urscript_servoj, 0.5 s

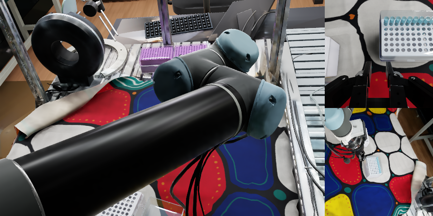R joints -36 -77 97 -93 -60 -117, 545 -53 86, 10 53 -84, 98 -20 -1, 27. Camera -1 -248 738, 72 20 -66, 14 -98 -13
servoj([-0.6341, -1.3457, 1.6988, -1.6243, -1.0515, -2.0449])
rq_move(178)

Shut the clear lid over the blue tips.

servoj([-0.4148, -1.4385, 1.5800, -1.6452, -1.3808, -1.7570])
rq_move(0)
